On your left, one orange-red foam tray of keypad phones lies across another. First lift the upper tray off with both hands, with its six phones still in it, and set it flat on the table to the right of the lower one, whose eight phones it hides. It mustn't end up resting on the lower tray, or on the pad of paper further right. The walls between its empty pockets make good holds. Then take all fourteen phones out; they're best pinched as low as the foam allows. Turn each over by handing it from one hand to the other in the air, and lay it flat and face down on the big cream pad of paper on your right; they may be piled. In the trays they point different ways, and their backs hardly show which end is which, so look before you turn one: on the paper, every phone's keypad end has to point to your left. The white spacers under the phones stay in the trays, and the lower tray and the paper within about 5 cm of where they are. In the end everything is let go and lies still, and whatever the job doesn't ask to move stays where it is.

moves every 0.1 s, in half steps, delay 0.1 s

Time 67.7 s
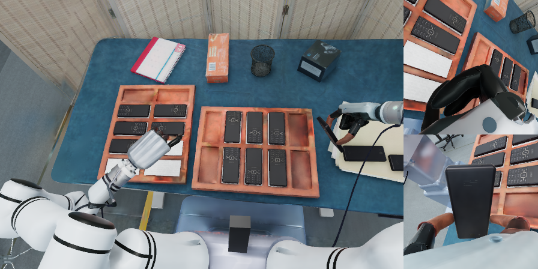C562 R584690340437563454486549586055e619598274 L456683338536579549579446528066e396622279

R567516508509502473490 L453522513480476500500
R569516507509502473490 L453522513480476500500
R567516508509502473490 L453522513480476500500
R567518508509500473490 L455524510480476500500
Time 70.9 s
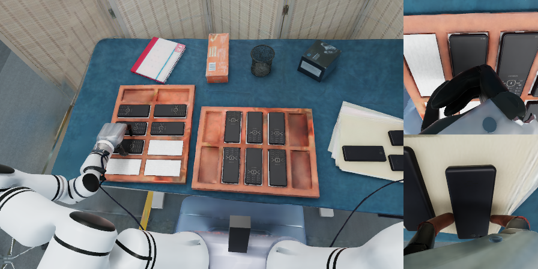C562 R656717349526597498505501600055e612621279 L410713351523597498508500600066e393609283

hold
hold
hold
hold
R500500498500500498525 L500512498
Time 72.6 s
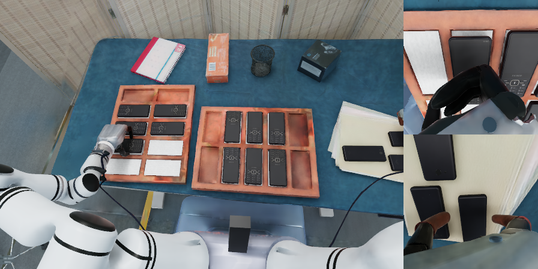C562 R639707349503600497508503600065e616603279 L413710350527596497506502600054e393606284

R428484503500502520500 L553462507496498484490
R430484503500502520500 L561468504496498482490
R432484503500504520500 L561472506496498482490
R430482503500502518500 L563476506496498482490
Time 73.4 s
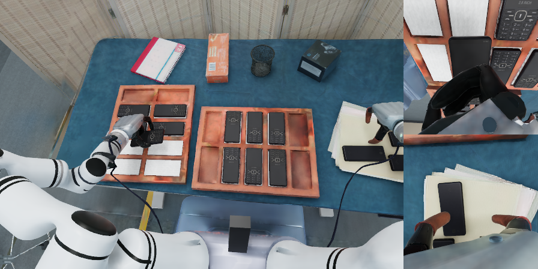C562 R610701349475597496511507599065e615593281 L438699351550586492504506600054e395598289

R430482505500504520500 L565478506496498482490
R430482505500504520500 L567478506496498482490
R430484503500502518500 L567478506496498482490
R430484503500502522500 L565478506496498478490
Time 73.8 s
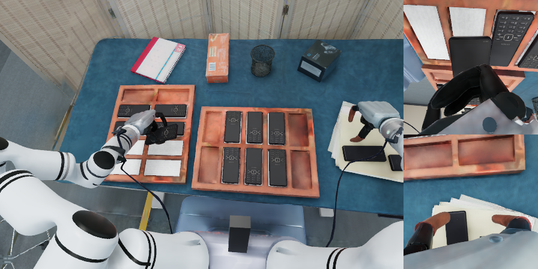C562 R596698350462592496512509599065e614591282 L451695352561579491504509600054e397598293

R430482503501504526500 L565478506495498474490
R432482501499504526500 L567478504493498475490
R432486499499504528500 L569478503493498475490
R432486501499504528500 L569478503493498473490
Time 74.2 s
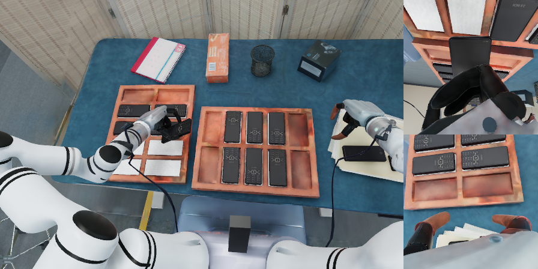C562 R582694350444583498513511598065e614592282 L464691353575566489503513599054e398599295

R432486499499504528500 L567480504493498473490
R428486499499502528500 L565480504495498474490
R430486499499502528500 L567478504495498474490
R428486499499504528500 L567478504493498473490
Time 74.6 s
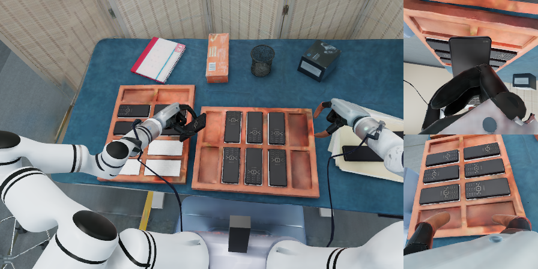C562 R567691351428569499513515598065e614595282 L478687353586549488504517599054e400604296

R430486499499504526500 L565478506493498473490
R430486499499504528500 L567478504493498475490
R430486501499504528500 L569478503495498474490
R430486499499504528500 L569478503495498472490
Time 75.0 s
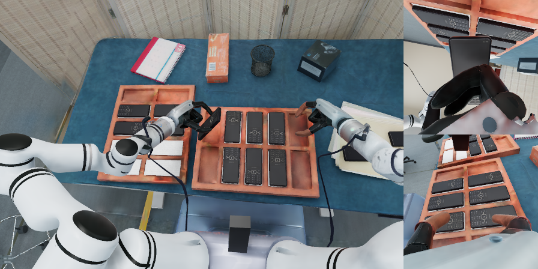C562 R553688351415553501513519597065e614601282 L492682354594531488506520598054e402610297

R430484501499504528500 L567480504493498473490
R430486501499504528500 L565480504493496473490
R430486501501504528500 L565478504493496475490
R436488502501504526500 L562480502495498474490
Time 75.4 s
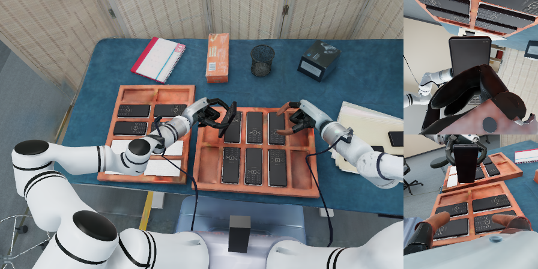C562 R538685351406534503512522597065e613608283 L505678355599512490507524597054e406619298

R448490503500504524500e488538505 L553484503496498476490
R464492503500502516500 L536490500496500484490
R472498503499502512500 L526492501497500486490
R472498505499502514500 L524492502497498486490
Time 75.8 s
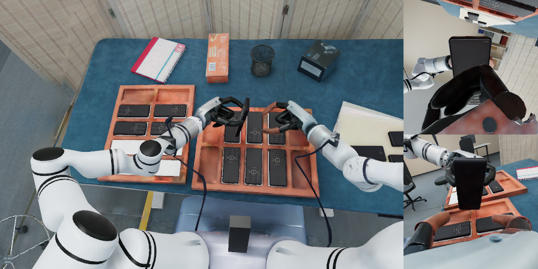C562 R529683351402520506511524596065e611615283 L513676356600498490510526596054e409626297

R474498503501502512500 L524494498497498488490
R484498502501502508500 L518494500499500492490
R488498501 L512496501
R488498503 L512496501500498496490
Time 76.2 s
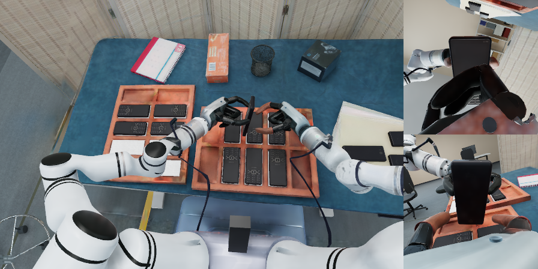C562 R525683352401514507510525596065e610620283 L517675355599492491511526596054e411630296

R484498504500500502500 L514498501
R486498501 L514498501
R490498501 L510498501
R490498503 L510500499
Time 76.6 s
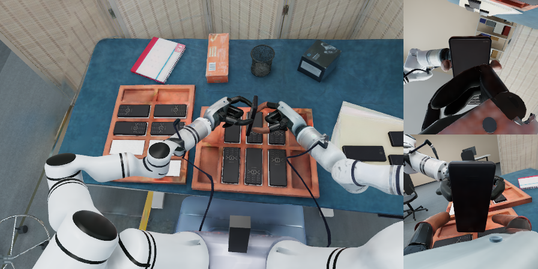C562 R523682352401513507510525596065e609620284 L520675355599491492511526596054e413632296

R494498503500500502490 L506500499
R496500500500500502490
hold
hold
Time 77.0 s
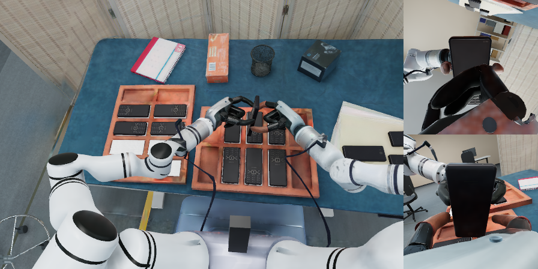C562 R522682352401512507509525596064e608621284 L520675355599490492511527596054e414632296

hold
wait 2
R500500500500500500473
R500500500500500500473
R500500500500500500484
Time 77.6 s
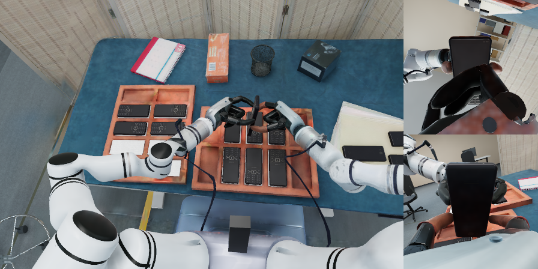C562 R522682352401512507510525596055e608621284 L520675355599491492510526596054e414632297

R500500500500500500485
R500500500500500500485
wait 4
L500500500500500498524
L500500500500500498524
L500500500500500500512
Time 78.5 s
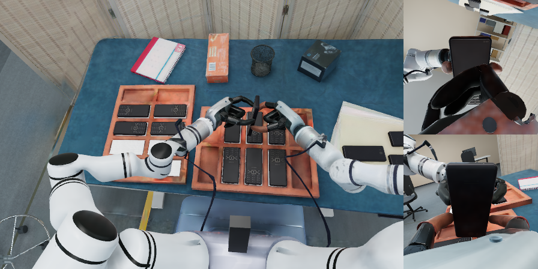C562 R522682352401512507510525596054e608621284 L521675355599490491511526596064e414632296

L500500502500500500505
hold
hold
hold
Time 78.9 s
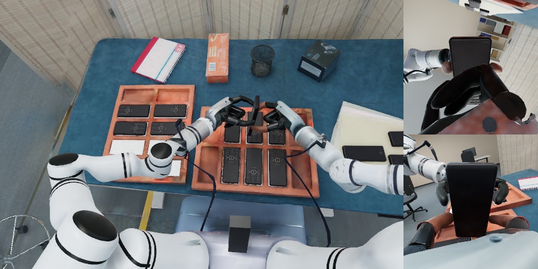C562 R522682352401512507510525596054e608621284 L521675355599490491511526596066e413632296

R510500499 L492498501
R520502496 L484498502
R542508498499500492490 L464500505505500506500
R558514500501498486490 L452502507507502509500
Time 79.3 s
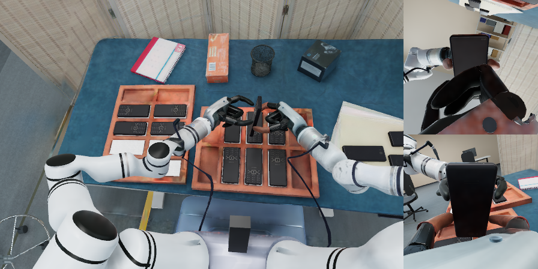C562 R526683352401514506510525596054e610619283 L517674355599491491511526596066e411631295

R569516503502496476490 L445510509512500517500
R571518503501496470490 L443516510516500523500
R569516503501496468490 L444520507516500525500
R564516502501494468490 L444522507516500525500
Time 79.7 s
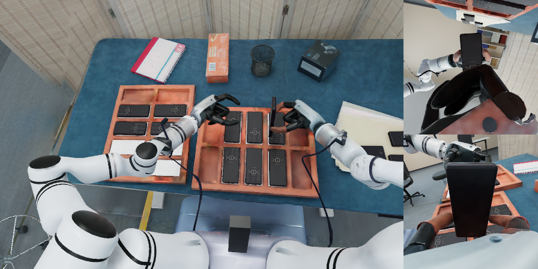C562 R540686353406533504512522597054e613611282 L506677358599507491508517598066e406627293

R565516504501494470490 L446522507516500525500
R567516506501494468490 L444524507515500527500
R569518505501496468490 L445524509515498527500
R569516505501496468490 L445522509513498527500
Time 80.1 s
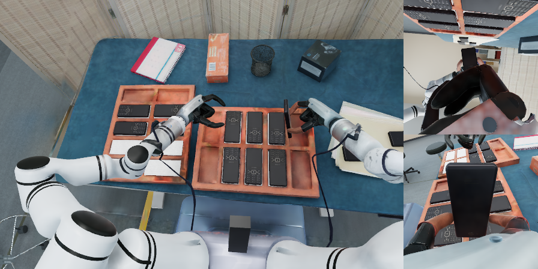C562 R554690353416554501512518598054e613602284 L495682359596526493506507600066e403623291

R569516505501496468490 L446522507513498527500
R569514507501496468490 L447522509513496527500
R569516505501496468490 L448524507511496527500
R569516505501496468490 L446524507509496529500
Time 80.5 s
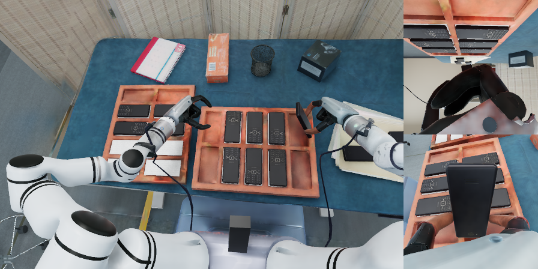C562 R568694354431572498513515598054e612596286 L483687361589545498503499600066e401619292

R569516507503496468490 L446522507507496529500
R569514507503496468490 L449522509507496527500
R569516507501496468490 L447522509507496527500
R569516507501496468490 L446524507505496530500
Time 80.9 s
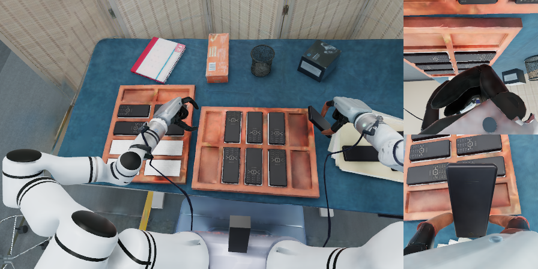C562 R582698355450587496512511599054e610593289 L472692363577563503502494600066e401616293

R567516508503496468490 L447522509505496530500
R565516506501496470490 L451522509503498528500
R565518506501496470490 L449522509501498530500
R569516507503494468490 L445522509501496530500
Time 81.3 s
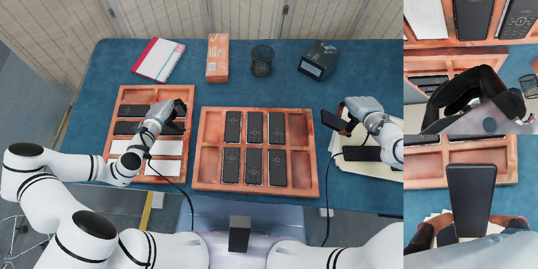C562 R596701356472596496511507599054e607594291 L461697364562579505502492600066e402614296

R567518506501494468490 L447522509499496528500
R567518506501496468490 L447524509499496530500
R565518506503496468490 L447524509497498530500
R565520504503496468490 L448528507495498529500
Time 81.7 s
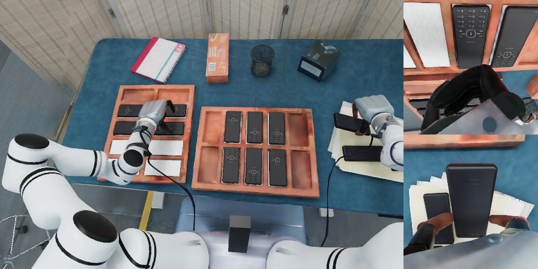C562 R610705357496600496508504600054e605598294 L450701366543590506501493600066e405612300

R538514502500498482490 L472516505498500516500
R530518503500498484490 L478516504497500514500
R537522504502496478490 L474524503496500520500
R528522501500498482490 L476520502496500518500
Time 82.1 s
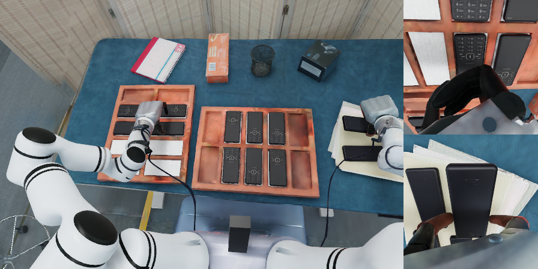C562 R618709358511599497506502600054e603604295 L443706367529596503502496600066e408612303

R520522500500498484490 L486518501495500515500
R514522503502498484490 L490518503495500515500
R508522499501498486490 L492518501495500513500
R506516499501498490490 L494514501497500508500
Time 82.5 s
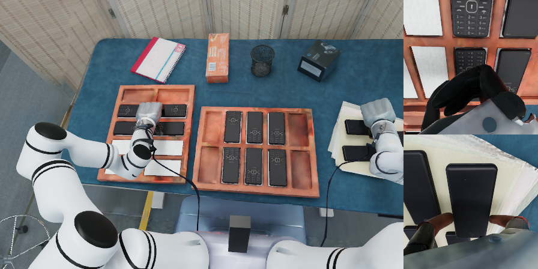C562 R621714357522597497505502600054e601610296 L441709368519598500503499600066e411613306

R506512501 L496512500
R504512502500500496490 L500512500
R502514500 L500512498498502502500
R500512500500500498490 L502512498
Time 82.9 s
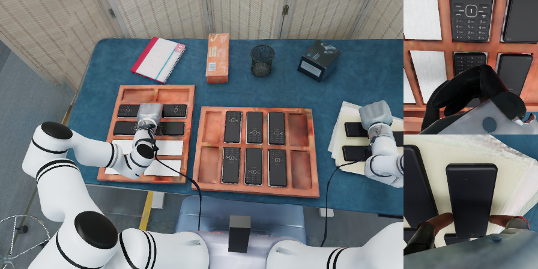C562 R622716358525597498505501600054e600614296 L440711368517599499502500600066e413615306

R502510500 L502510500
R502508500 L502508500
R502504500 L502506500
hold
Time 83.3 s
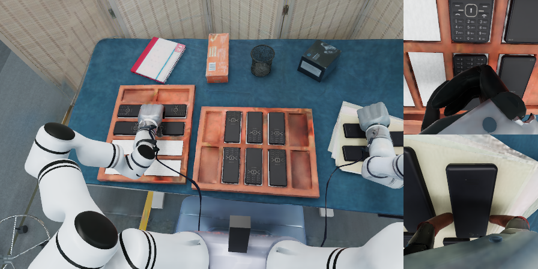C562 R622718358526597498505501600054e599616296 L440713368517599499503500600066e413616306

hold
hold
hold
R502500500500500500526 L500510498
R500500500500500500526 L502520498500498502500
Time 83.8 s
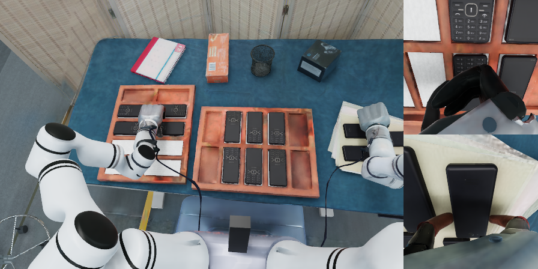C562 R622718358526597498505501600055e599616296 L440713368517599499503500600066e414617306

R500500500500500500512 L502518498500498502494
R500500500500500500505 L500510498500500500494
R500490500 L498502500500500500467
R500480500 L498502498500500500469
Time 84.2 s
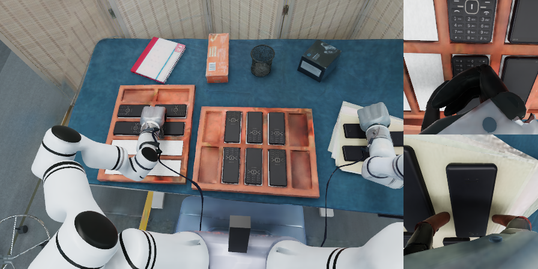C562 R622717357526597498505501600065e599614297 L441716368516599499503500600054e415619306

R486464499500502504500 L498500500500500500485
R469454495499504510500 L498500500500500500485
R451456493496506520500 L498492500500500500485
R443462492495508527500 L498486500
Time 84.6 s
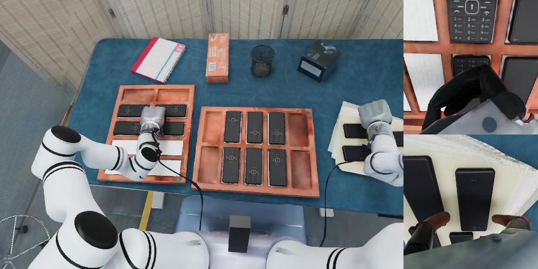C562 R617710356519598496508503600065e601606297 L441716367516599499503500600054e414618306

R437470488495506529500 L504468498504504504490
R434474486495506531500 L508452495511510505490
R434476484493504531500 L519450490519520506490
R434476486493502529500 L523456486523526508490
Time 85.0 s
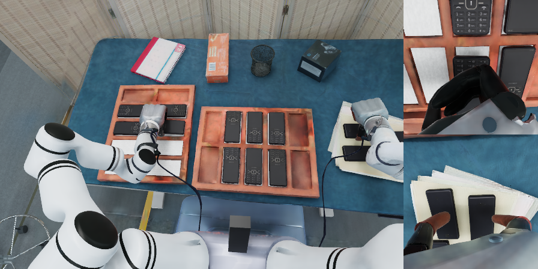C562 R604704353497600491511509599065e602595296 L443708366514599505511494599054e412616305

R434476486493500529500 L530462479523528506490
R434476486491498531500 L534462477525530506490
R434476486491498529500 L536466474525530506490
R436476484491496529500 L540470474525530506490
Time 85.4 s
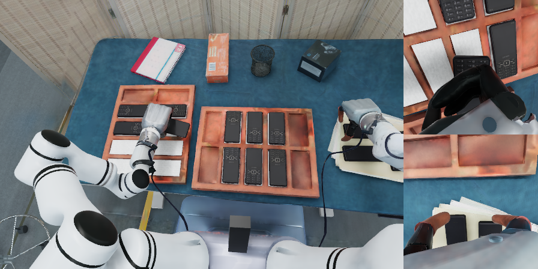C562 R591700351476596485508517598065e605588293 L450700362512598519532478592054e410618302

R434478484491494529500 L540470474525530506490
R438478486491494529500 L540468474524530504490
R436478484491494529500 L538468474524530504490
R438476484491494527500 L540468474524530504490
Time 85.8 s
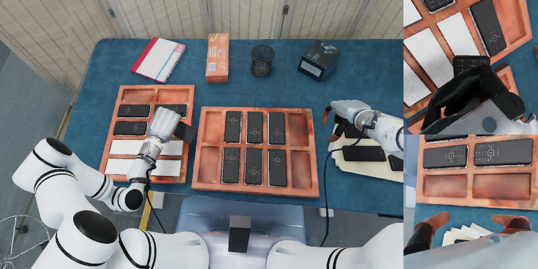C562 R577695347456587478500525597065e608585289 L459694356514593533552465578054e409621300

R438476486489492527500 L539470472524530504490
R436476486489490527500 L539470472524532502490
R438478486489490527500 L540468474524532502490
R438478486489490527500 L540468474524530502490
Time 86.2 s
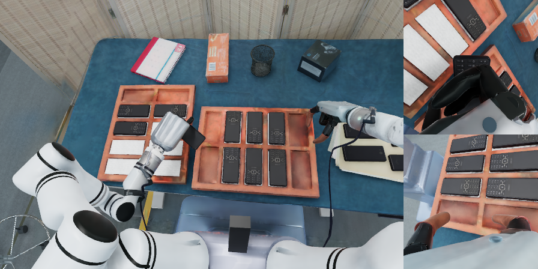C562 R564690344441575468489531594065e611586284 L467688351521587544569455557054e409623299

R436478484486490525500 L542468474524530502490
R434478484486490525500 L542468474524530502490
R434476486486490525500 L542468474526532499490
R436478484487490527500 L541468472526532499490
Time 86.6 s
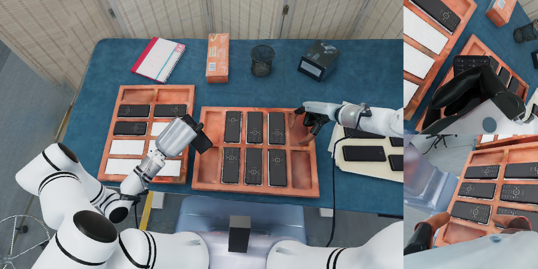C562 R551686341432559457476537590066e614593282 L475682345531579553579448532054e411624300

R434476486486490525500 L541468472524530500490
R434476484484488526500 L542466474524530500490
R432476487484488526500 L542466474526530499490
R432476487482488526500 L542468474526532499490
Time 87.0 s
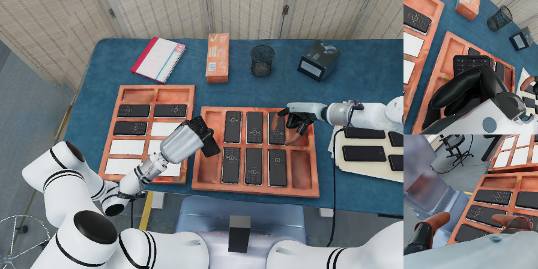C562 R538682338426541446462541583066e613601284 L484676340543569559583445504054e414625302

R432476485482488524500 L541468472526532499490
R434476486484488524500 L542466474526530499490
R434476484484486524500 L541468472524530498490
R434476482482486524500 L542468474524530498490
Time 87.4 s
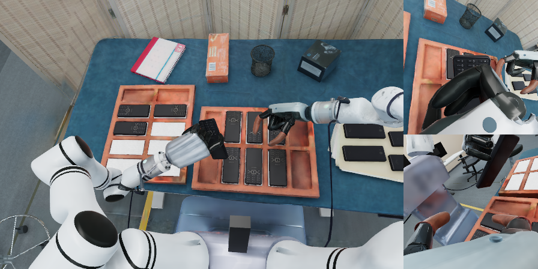C562 R525677335426521436448543574066e609608289 L492670334556558559581447476054e418625305

R459484488489492513500 L525480484516518498490
R467486487489494513500 L523482488516516498490
R462484486487492515500 L527480485518520498490
R464486485489492513500 L525480488516518498490
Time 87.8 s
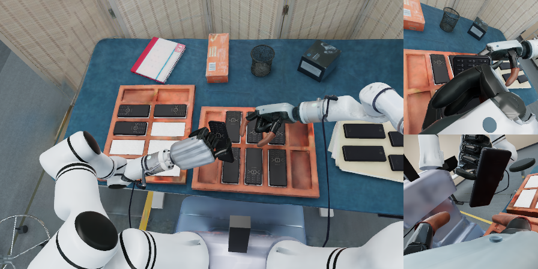C562 R516674332428507430439543567066e604613293 L498666331564551557576451458054e421625307

R471488487491492511500 L519484490514516499490
R477490488491494511500 L519486492512514499490
R479490486491494511500 L518488494512512499490
R485494489493496507500 L514490497508510497490e500504498
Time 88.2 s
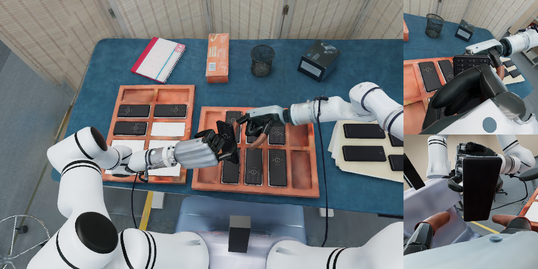C562 R511672330432497427433543561066e600617295 L501664329570546555572456446054e424624309

R487494493496496504500 L512494499504506498490e496506496
R487494491 L508498501504502500490
R487494489498498502500 L510498503504502500490
R489494491 L510496503
